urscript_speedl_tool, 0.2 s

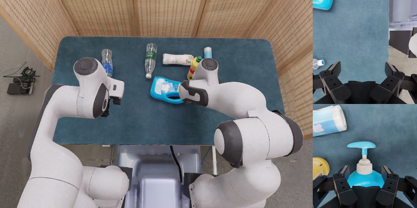R 222 1088 430, -3 100 0, -23 0 -97, 62. L -198 862 287, 0 100 -2, -9 -2 -100, 85. Camera 1156, 1 95 31, 100 -1 0

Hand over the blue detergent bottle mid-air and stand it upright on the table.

speedl(in_tool([0.002, 0.000, 0.028, 0.00, 0.00, 0.00]), a=5) # right
rq_move(69) # right
speedl(in_tool([0.000, 0.000, 0.000, 0.00, 0.00, 0.00]), a=5) # left
rq_move(0) # left
